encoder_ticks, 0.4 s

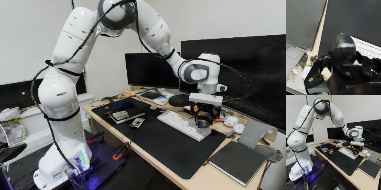R joints -27 29 -15 -108 10 137 -51, 481 -418 93, -1 -1 -100, -4 100 -1, 73. Camera -225 -551 489, 76 56 -33, 58 -81 -4
1742,2382,1878,822,2165,3611,1468,73

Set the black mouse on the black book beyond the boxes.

1839,2238,1943,606,2102,3694,1420,60
